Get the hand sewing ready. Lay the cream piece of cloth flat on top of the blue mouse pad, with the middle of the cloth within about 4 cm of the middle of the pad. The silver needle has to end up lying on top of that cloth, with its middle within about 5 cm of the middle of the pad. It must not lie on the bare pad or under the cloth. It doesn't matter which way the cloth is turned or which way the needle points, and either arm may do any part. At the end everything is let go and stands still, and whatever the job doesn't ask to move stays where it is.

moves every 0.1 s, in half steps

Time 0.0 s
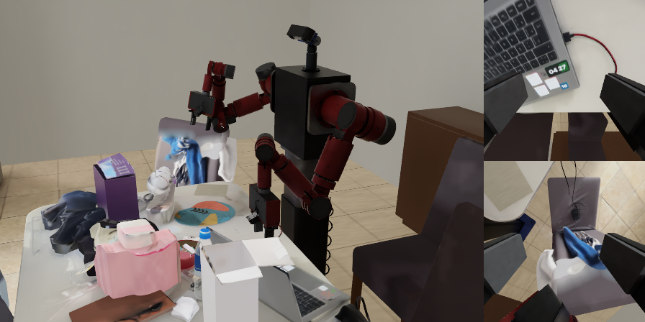C520 R448658792481598495416487553078e466646828 L516689585499600499466501594078e560668598

R503506486499506498500
R505510470499514498495
R510522435500528494484e493494468
R513534406499540492486e493494447
R514538399499542492482
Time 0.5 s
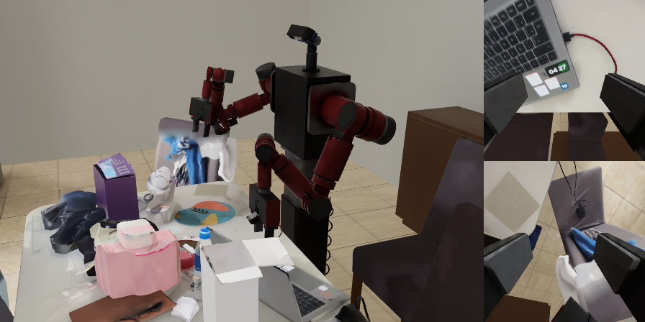C520 R449663779484599497429490570064e465646821 L516689585499600499466501594078e560668598

R517538394498542490486
R517542395498542490482
R518548397499542492486
R517560406499542492489
R516570413498542490493
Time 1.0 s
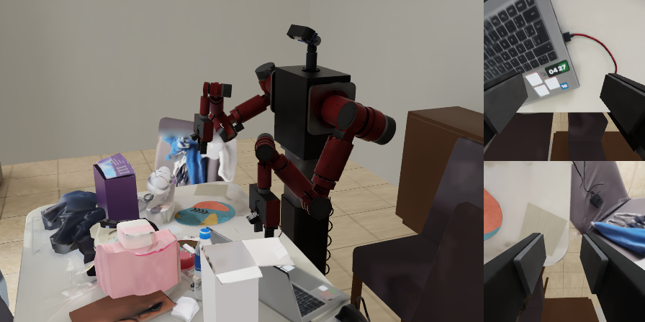C520 R453675752491600500463497593036e469649800 L516689585499600499466501594078e560668598

R516580424498544490500
R515586431498544490500
R513578443499536492500e541530459
R511566452500530494500e538524461
R511544465500522494500
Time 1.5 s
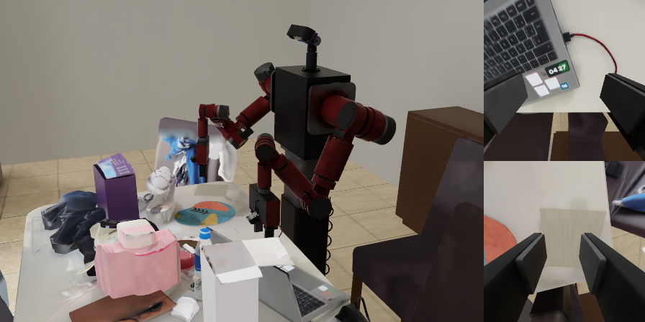C520 R455695734499600499500501600034e478656789 L516689585499600499466501594078e560668598

R506526482500512496500
R501512493
hold
hold
hold
R506506493
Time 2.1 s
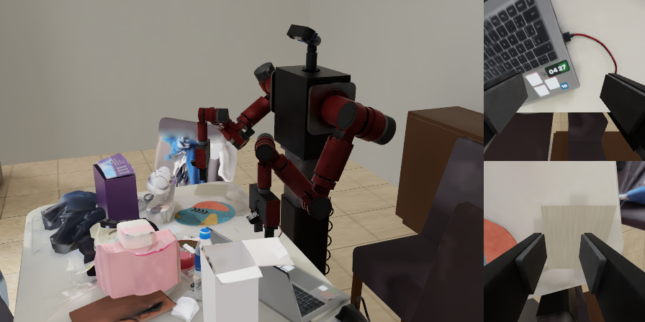C520 R456699732501600499505501600034e480657787 L516689585499600499466501594078e560668598

R512514486
R522532474500500500495
R532548463500500500495
R528550469
R519548479
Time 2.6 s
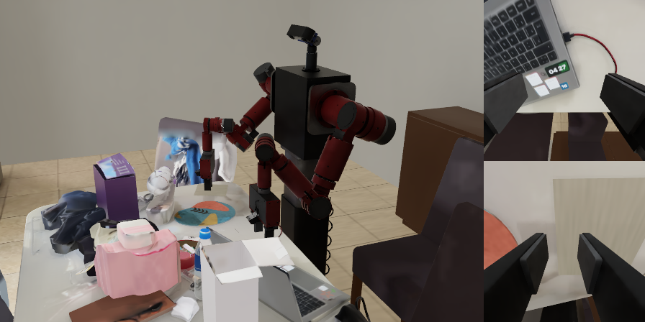C520 R462709724500600499506501600030e484659784 L516689585499600499466501594078e560668598

R510534492
R504522500
R501510502
hold
hold
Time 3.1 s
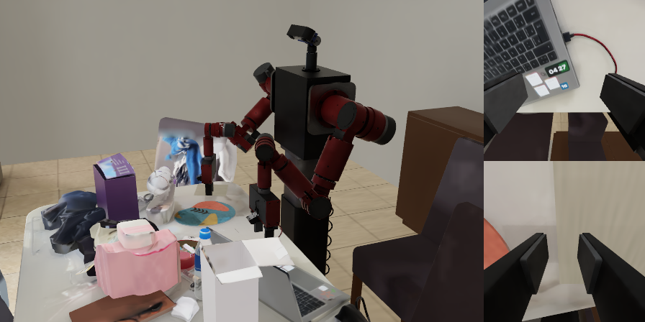C520 R463713724500600499506501600030e486660784 L516689585499600499466501594078e560668598

hold
R500502500
R500504500
hold
R500504500
R500506500
hold
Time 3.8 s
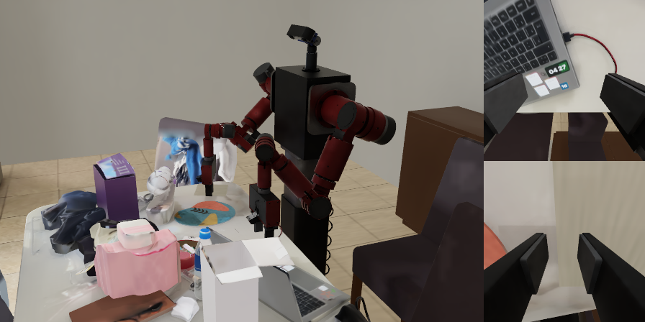C520 R463714724500600499505501600030e486661784 L516689585499600499466501594078e560668598

R500504500
R500504500
hold
R500504500
R500506500
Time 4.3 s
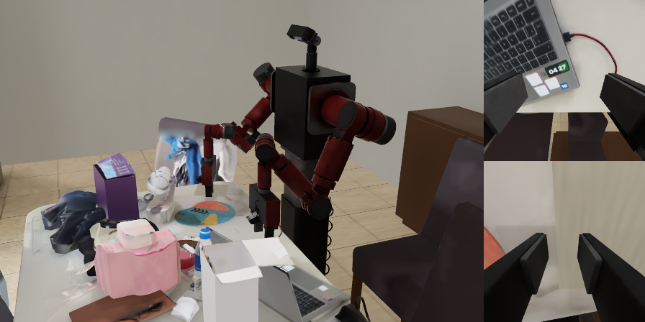C520 R462715724500600499505501600030e486661785 L516689585499600499466501594078e560668598

R500500500
R500500500
hold
R500498500
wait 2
R502498499500500500471
R500498500500500500471
R500500500500500500487
